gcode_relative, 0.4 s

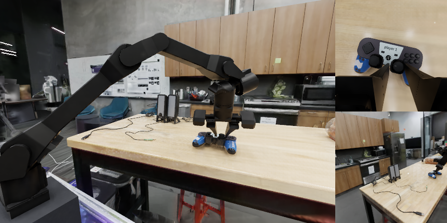R 476 -265 58, 45 14 -88, 30 -95 0, 28. Camera -75 -408 242, 82 55 -18, 56 -83 -1

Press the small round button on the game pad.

G91 G1 X1.2 Y0.9 Z10.6 A-0.1 B0.2 C-0.3 S28.9
